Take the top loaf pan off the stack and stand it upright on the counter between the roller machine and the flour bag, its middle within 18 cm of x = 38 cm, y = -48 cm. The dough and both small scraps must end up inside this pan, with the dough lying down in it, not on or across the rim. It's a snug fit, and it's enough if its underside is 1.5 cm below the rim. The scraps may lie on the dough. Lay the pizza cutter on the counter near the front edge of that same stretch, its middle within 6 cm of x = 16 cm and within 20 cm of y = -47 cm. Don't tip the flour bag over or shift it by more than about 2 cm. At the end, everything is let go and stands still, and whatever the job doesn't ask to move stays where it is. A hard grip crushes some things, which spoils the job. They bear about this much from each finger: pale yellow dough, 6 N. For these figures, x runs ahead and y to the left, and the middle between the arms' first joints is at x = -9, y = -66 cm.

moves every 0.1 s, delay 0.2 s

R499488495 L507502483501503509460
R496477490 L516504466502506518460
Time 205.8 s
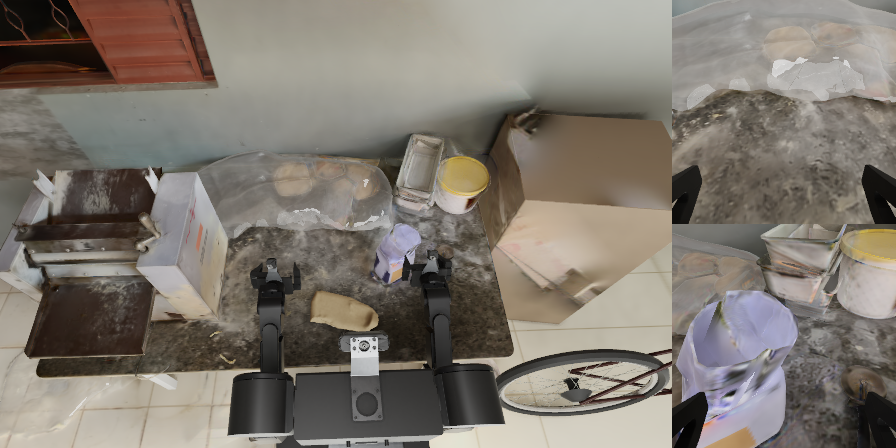C557 R564771396495535594600500505099e580796287 L452771391498536593600501502099e443797281

R478460486500492499460 L527508443502511527462
R461451484499485499460 L533508433503513532482
R441462488499476498460 L536505429504515534500
R432480491497471497460 L537505430503515534500
R430498492492469494460 L536505430503515534500
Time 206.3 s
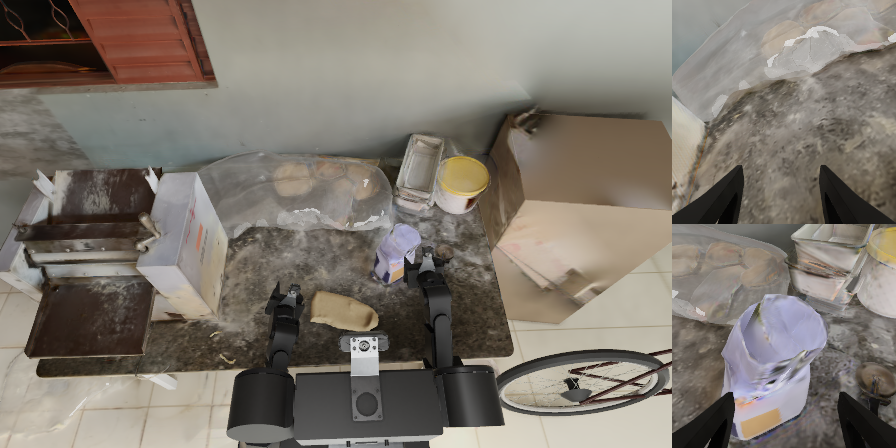C557 R558763391487542590599501514065e580796292 L458774375493532595592539493046e438794264

R431500495491468494467 L537505430503516533500
R440511499485467489487e520475559 L536508429501515533500
R449522500480466483500e531462569 L535508430501514532500
R467531503478468476500 L535519435502513528500
R476534506477471475500 L534532440502512526500e487476477
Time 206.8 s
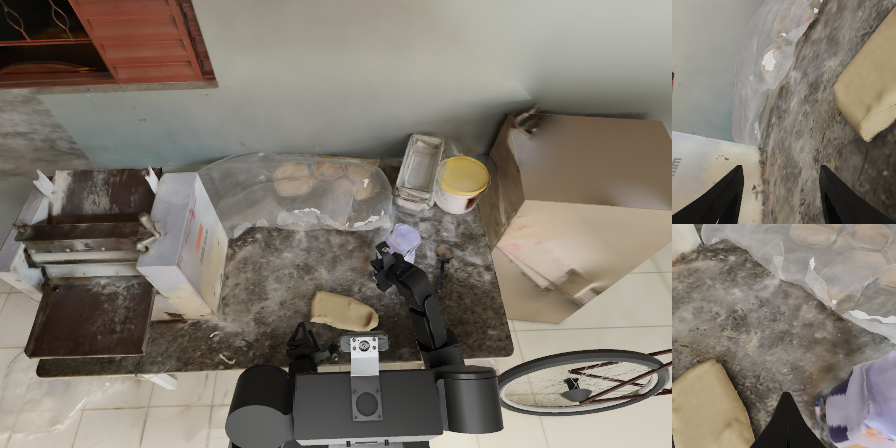C557 R521760384444561557572501570000e584787316 L476777340497521598534592482046e428780234

R488539507478472470500e536405580 L530562458501508519500
R493540508478473470500e509404574 L525577473502505510500
R496546509478474469500 L515573488502503508500
R497552511478476470500 L510558498501501504500
R493557509482481476500e443455540 L506530500
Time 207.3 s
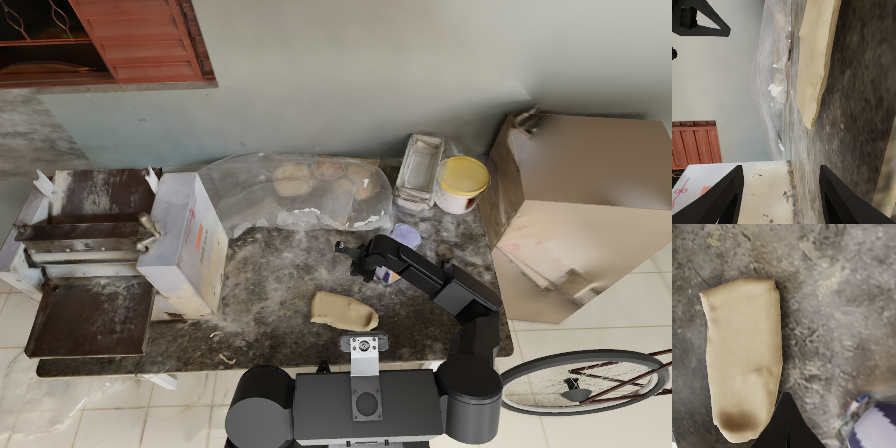C557 R510775382463593497525513596000e597750353 L489794320504509599501600491046e425773227

R495559510488487481500e441479526 L505514499
R501550506493495489500 L503503497
R504543506497500494500 L503501498
R501522502 L503502498
R502513500e494498502 L502501499
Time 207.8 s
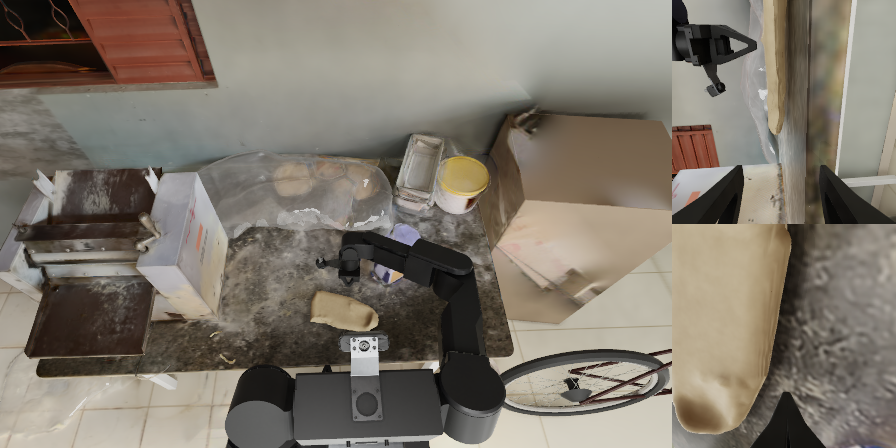C557 R507799384496595470505531595000e577733367 L490805320504508600499600492046e427777231

R497505498e494495503
hold
R496497502
R496496502
R497497502
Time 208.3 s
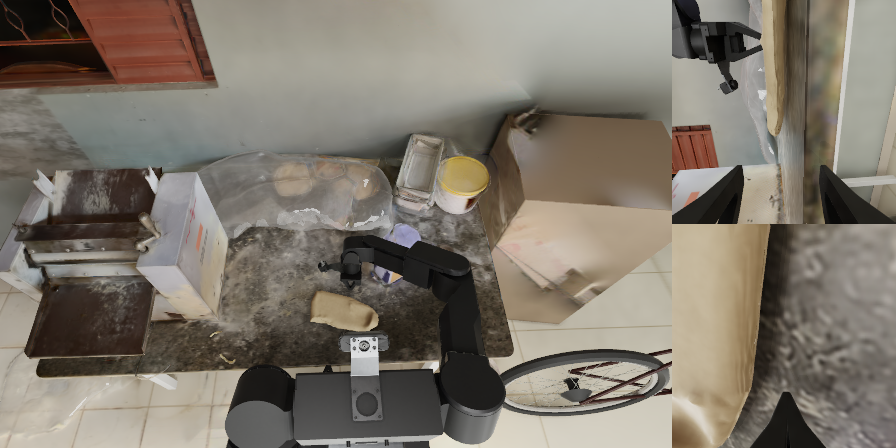C557 R509805383498595468507532595000e576734367 L491805320504509600499600491046e427777231

R498498501
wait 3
R500503500
R500506500
R500507500e494489504
R501509499e493486505
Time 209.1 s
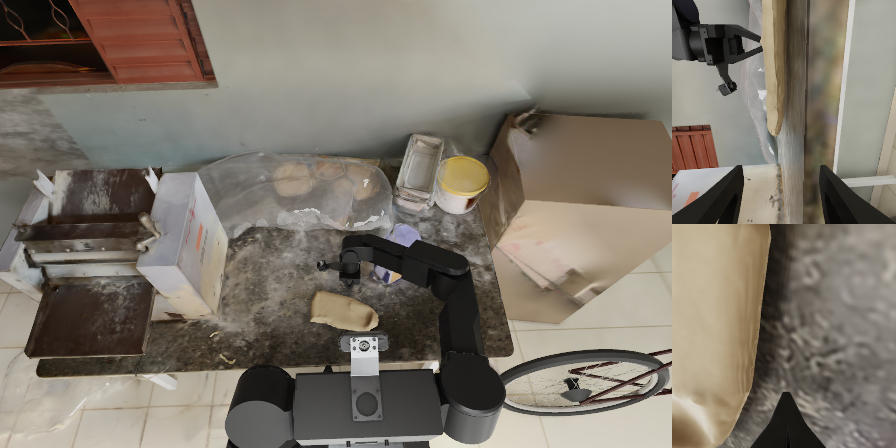C557 R508804384498595469506531595000e575733368 L491805320504509600499600491046e427777231

R506509500501499497500
R504508500
R503510498e493491503
R503512498e490489504
R505509500501499496500
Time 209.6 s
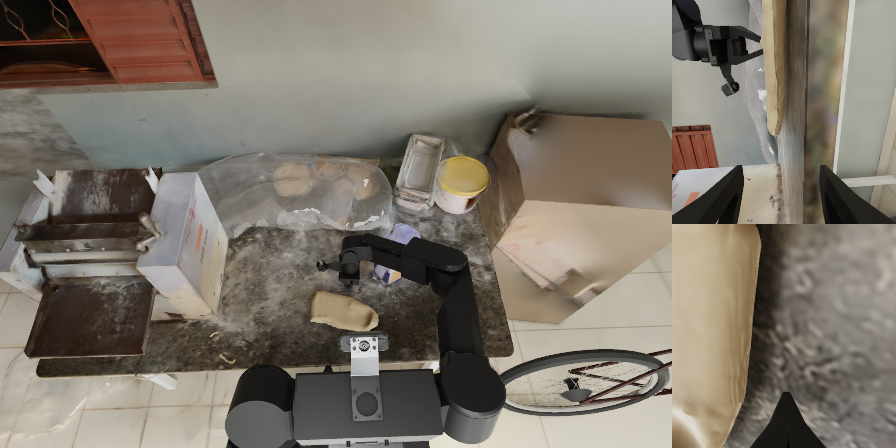C557 R507806384495595469507532595000e573730369 L491805320504509600499600491046e427777231

R503507501
R502508499
R503509499e493496502
R502511498e492496502
R504512498
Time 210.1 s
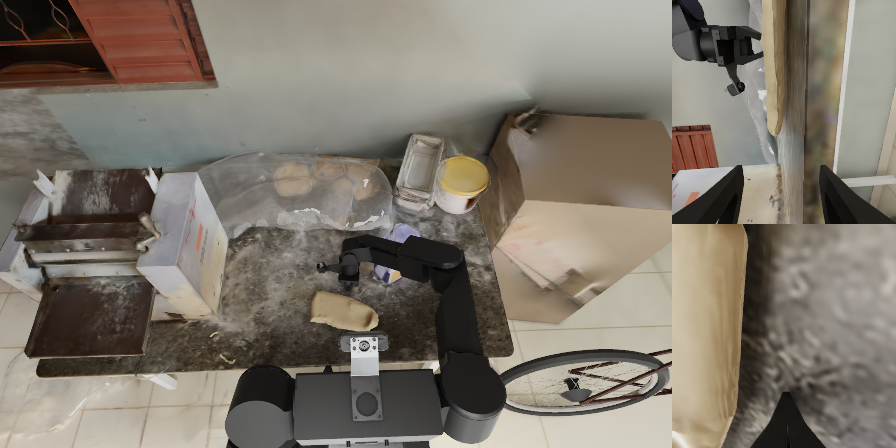C557 R507808384497595469507531595000e570727370 L491805320504509600499600491046e427777231

R500500500500500500500
R500500500
R501501499
R501501499
R502501499
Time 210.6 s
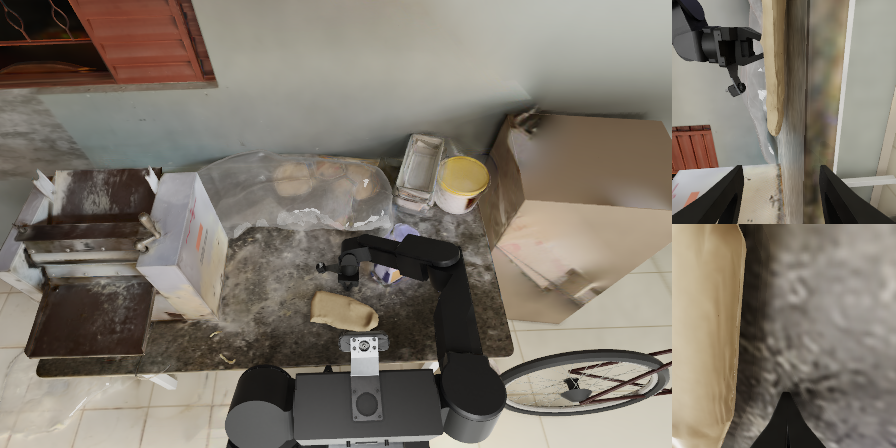C557 R506809385496595469506531595000e568725370 L491805320504509600499600491046e427777231

R500500492500499499500 L500499503
R499500485 L500497506
R497499478 L500497506
R498499474 L499495506
R497500473500499500500e506495500 L499495505
R494500471500501502500e507497500 L499496505
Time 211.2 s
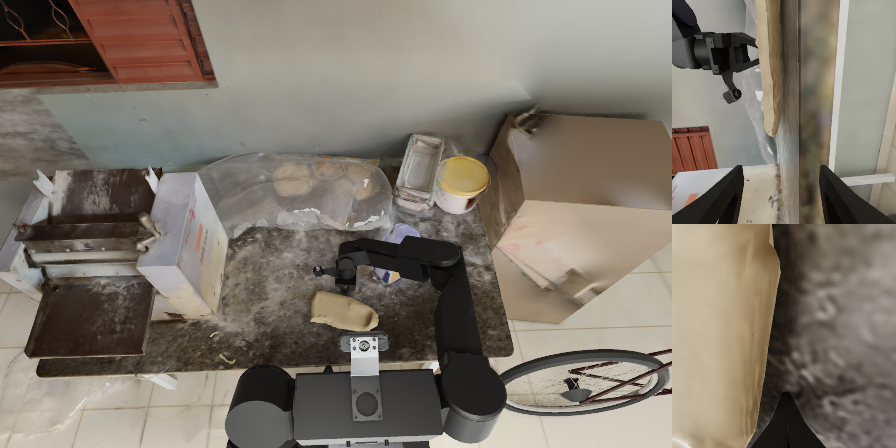C557 R504808380496595470507531595000e569725370 L491806320504510599498600490046e427777231

R491500464499499503500 L499496505
R488500459497499504500 L499496504
R488502457497499504500 L498496504
R490504457497500505500 L499496502
R492505456497500505500 L499497502
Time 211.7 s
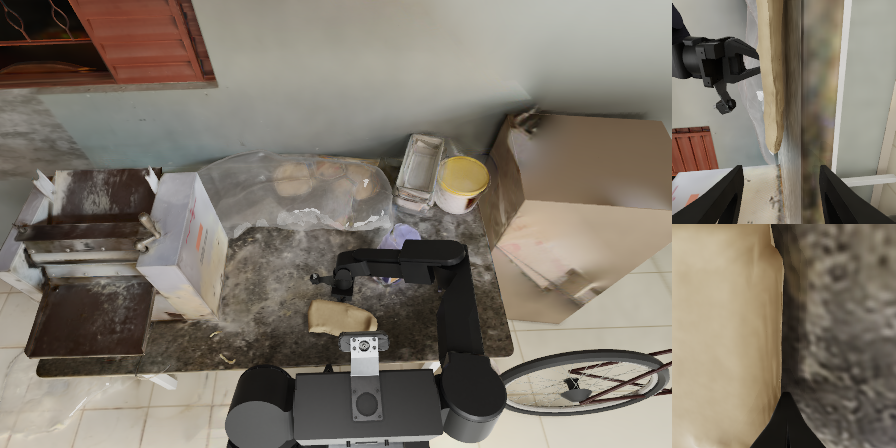C557 R501807373492596473512528595000e571723370 L491806321504509599498600491046e427778231

R490505453497499505500
R490504454497499505500
R491504454496499505500e507524493
R495504464496497503500e506520494
R497503474496497502500
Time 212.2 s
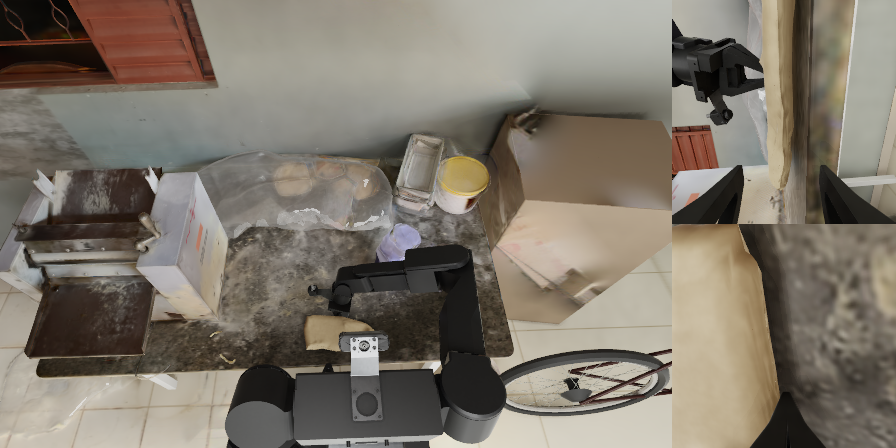C557 R496807360484595474518529594000e575727369 L491805321504509600499600491046e427778231

R500502487498498501500
R501503488
R501503488
R501503488
R501503490
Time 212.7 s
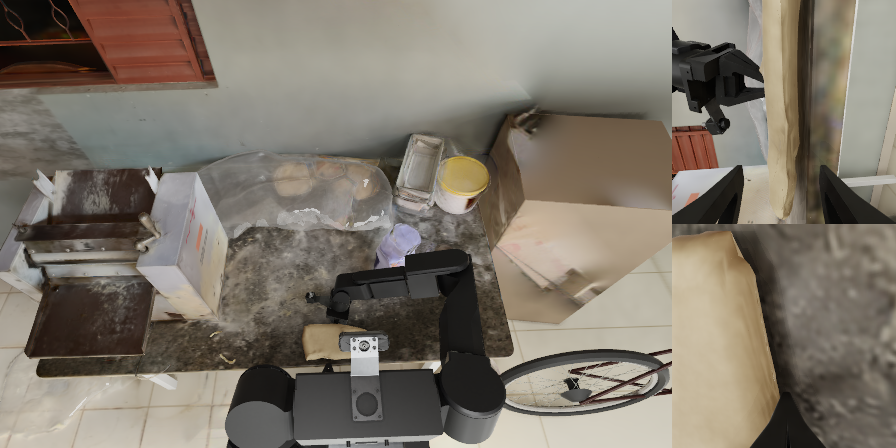C557 R495807354482594472517531594000e575730368 L491805321504509600499600491046e427778231

R501503490
R500503492
R500502492
R500502493
R500502493 L506500500500503500500
R500503493 L512500499500506500500
R502503485 L516499500501507500500
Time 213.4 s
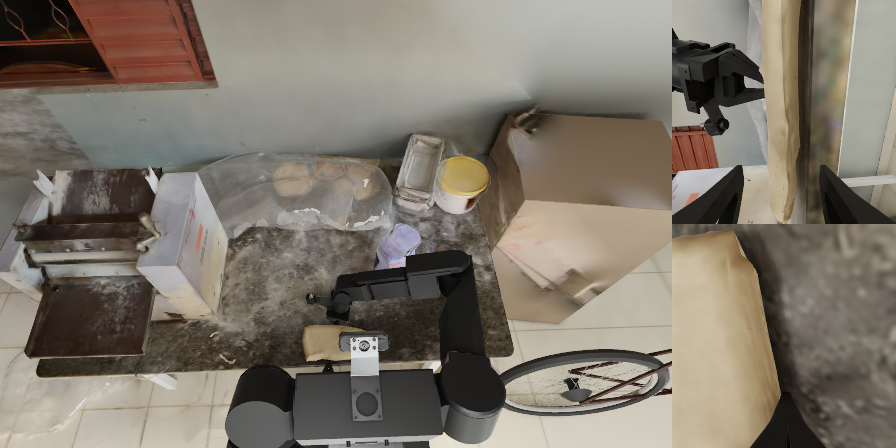C557 R495807354481594472516531594000e576731368 L491805321504509600499600491046e427778231

R504503477 L519500499500508500500
R506503469 L518501499500508500500
R507504470 L516500498500507500500
R508504472 L510501498500505501500
R508504471 L504501498
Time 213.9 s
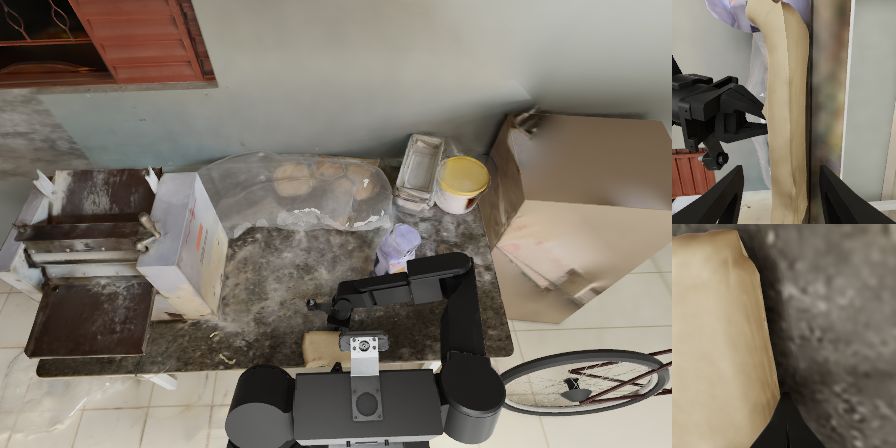C557 R496807347480594472516531594000e577733367 L499805322516509598498600491046e428780234

R509504469499497499500
R509504469498497499500
R507505477498498499500e504512495
R505505486e503510496
R504504492
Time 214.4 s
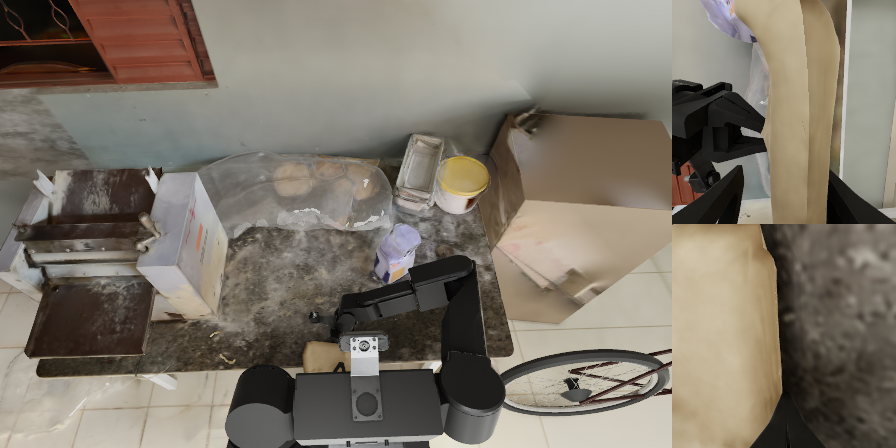C557 R498807338480594473515530594000e579735366 L500805322519509598498600491046e428780235

R504505493
R504505493
R504505493
R504505493
R504504493
R503495502 L497501501
R503486512 L493500501
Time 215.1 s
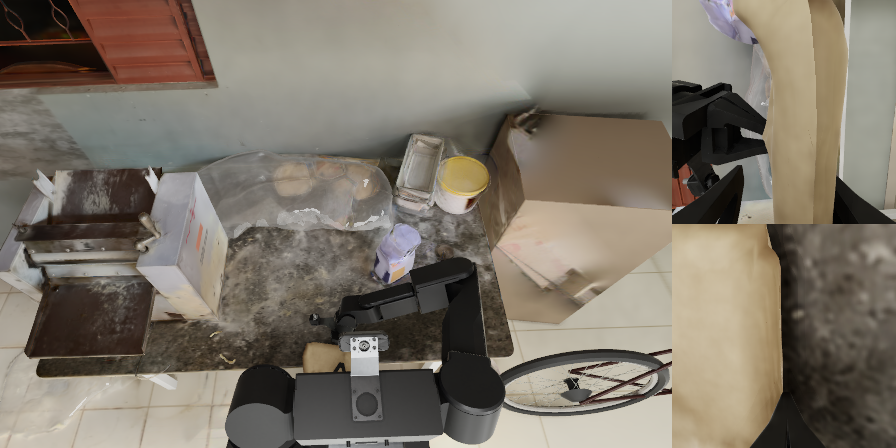C557 R498807337480594473515530594000e580736366 L501805322519509598498600491046e427780235

R502469533502504502500 L493501501500499500479
R500454556509509505500 L495501502500499499479
R501444568515515510536 L498502502500499499488
R502443563518518513536e537476493 L498502502
R505444556520520516528e539486488 L498502502
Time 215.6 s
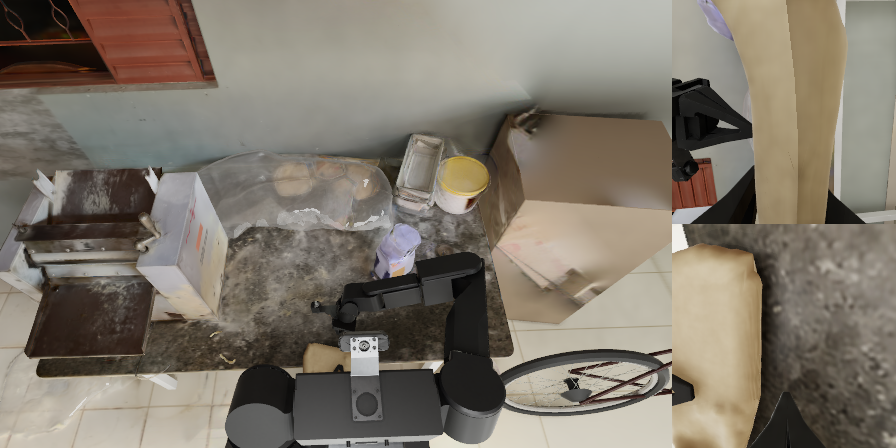C557 R498796347475594476517529594004e585730366 L500805321521509597497600491027e426780235

R504442554522521518508 L498502502
R507443552522521517500 L498502502
R506440554522521517500 L498502502
R516443556520523515500 L498501502
R525448555518524512500e520498489 L499501502
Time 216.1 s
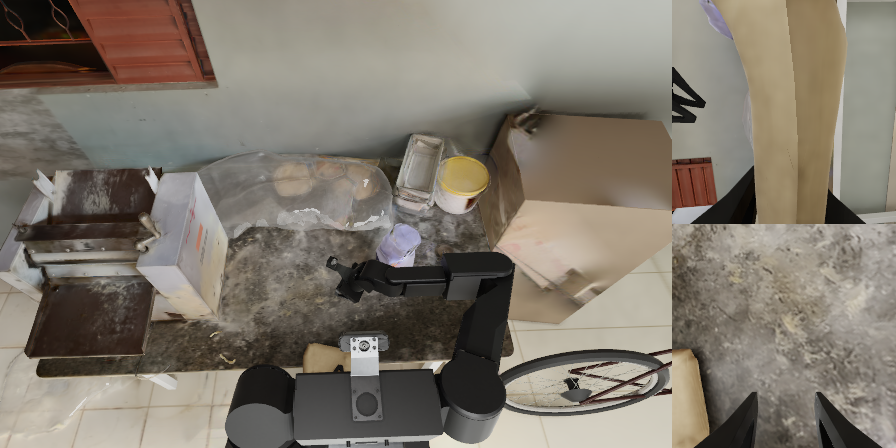C557 R499772372448583519546508588035e600724362 L500806321521508597497600492027e426780235

R540458554513525507500e523497487 L498501502
R548469549506525505500 L498501502
R557480547503526501500 L499501502
R560480549502526500500 L499501502
R561478551503526500500 L498501502
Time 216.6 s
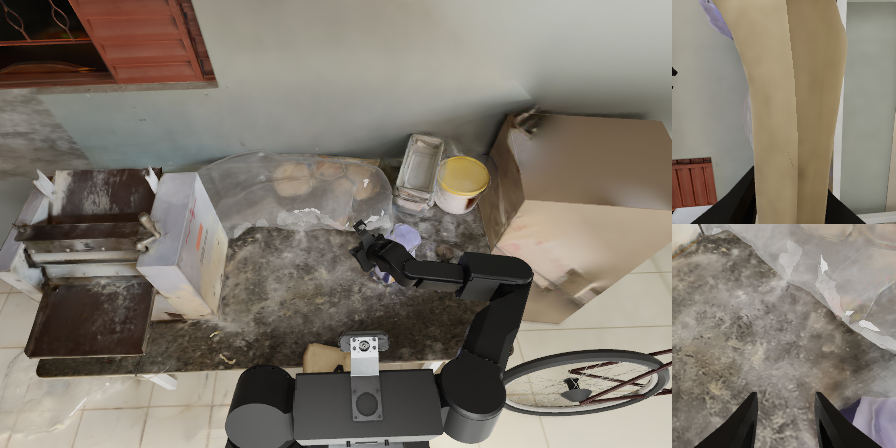C557 R511753393450568554574500567035e609722357 L500806321521508597497600492027e426780235

R565474554503528500500e515490490 L498501501
R565477553502527500500e511492492 L499501501
R563481554502527502500
R562492554499526502500
R559493556499524503500
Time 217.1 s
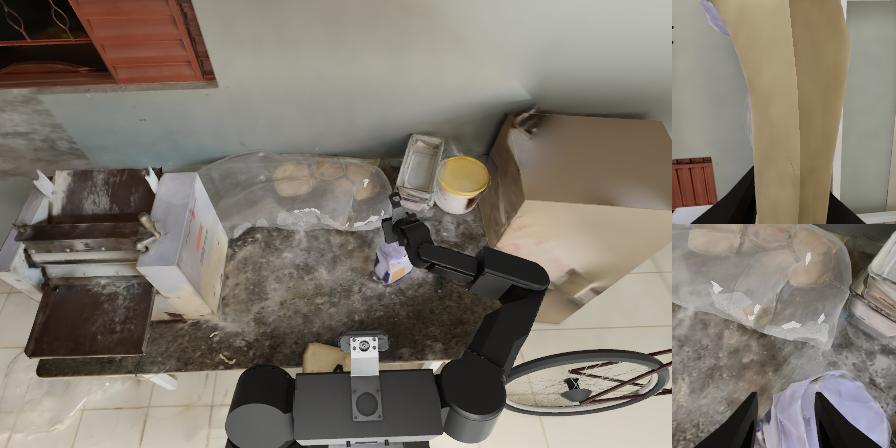C557 R537747413475568569594500534035e617719352 L499806321521508598497600492027e426780235

R555499557498523505500
R551506555497521507500
R544512553496519508500
R544517551494520508500
R546522550493520508500
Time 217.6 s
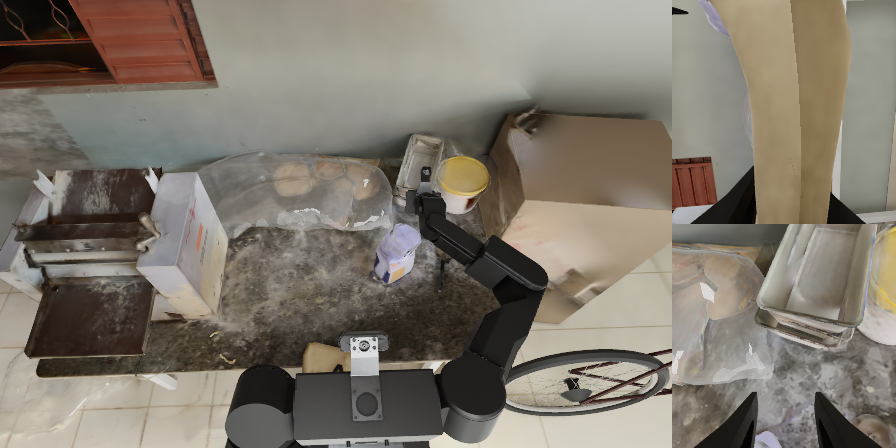C557 R562749439497570571600508497035e615720353 L499806322520508598497600492027e426780235

R547522550494520508500e470506519
R544517543495518507500e470502518
R541515536495517506500
R529507520496512503500
R519494510499508501500
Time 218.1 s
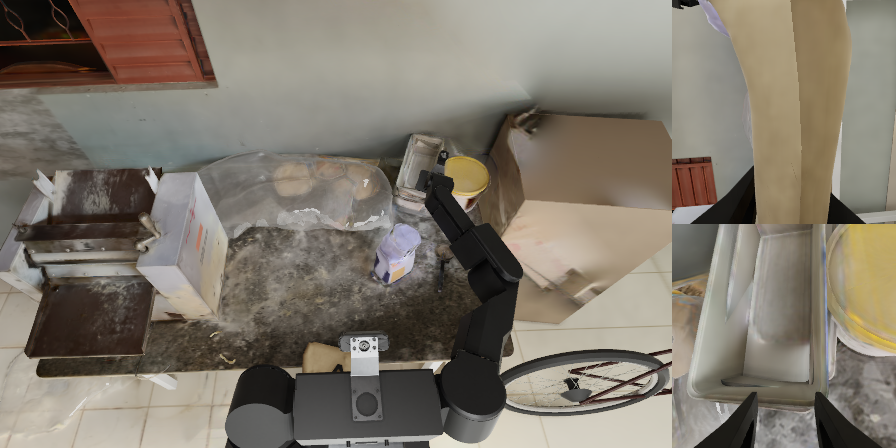C557 R576759460504577564595518473035e604723360 L499806322520508598497600492027e426780236

R508486506502503501500
R507487505502502501500
R507488504
R507489504
R505491503
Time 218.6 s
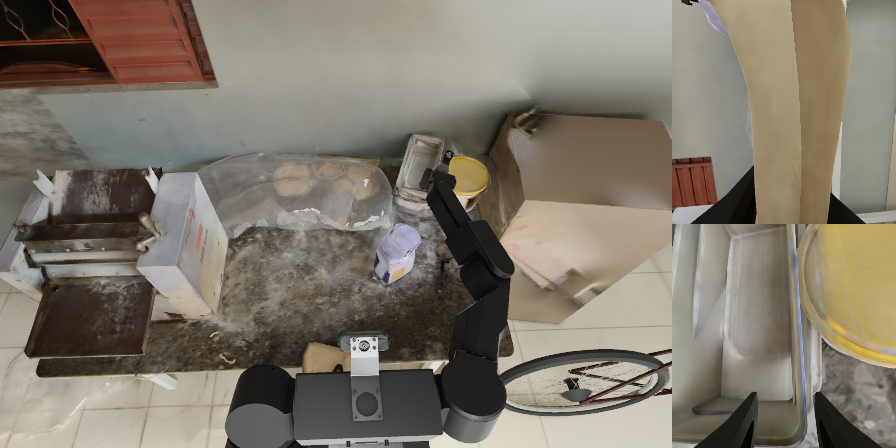C557 R581762463508579561593517466035e600722362 L499806322520508598497600492027e426780236

R504496501
R502499500
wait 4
R503507506500497500500
R507514511500495500500
R512522510499498500500
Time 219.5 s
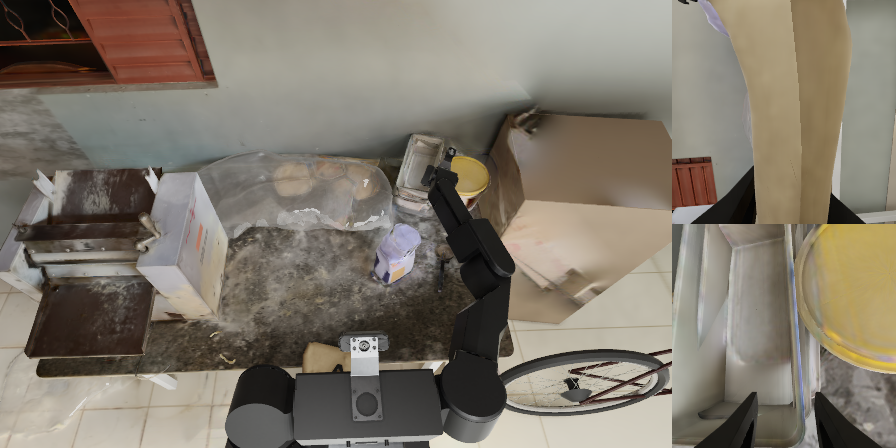C557 R582760465507578563593519467035e600721363 L499806322520508598497600492027e426780236

R508524508498498501500
R502525506
R502525505
R500517502499501500464
R499511499499501500464
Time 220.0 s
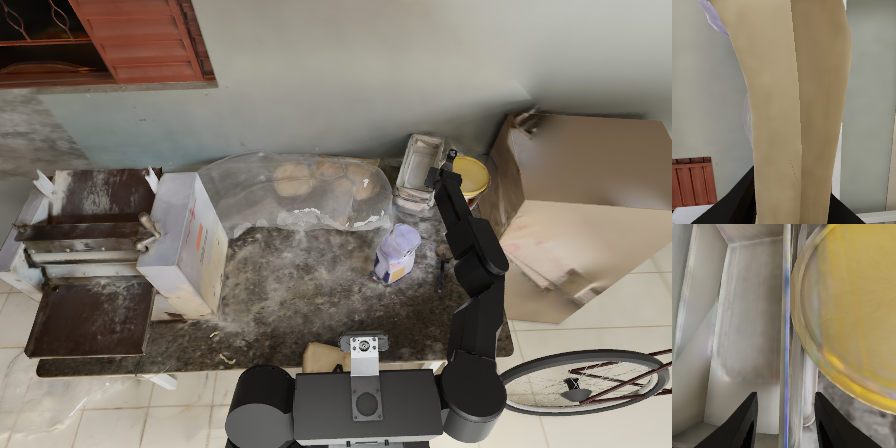C557 R585768470503577563594519472035e596721364 L499806322520508598497600492027e426780236

R498506498499500500479
R498506498
R498505498
R498506498
R498491497
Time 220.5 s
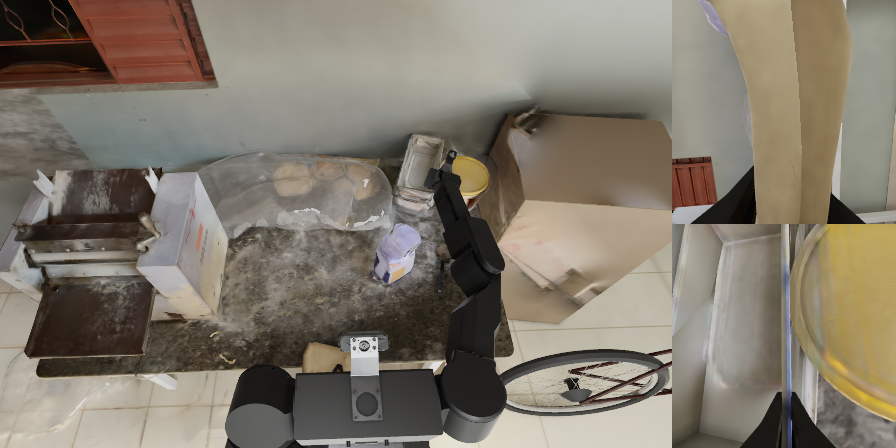C557 R586769471503577563594519471005e594721365 L499806322520508598497600492027e426780236

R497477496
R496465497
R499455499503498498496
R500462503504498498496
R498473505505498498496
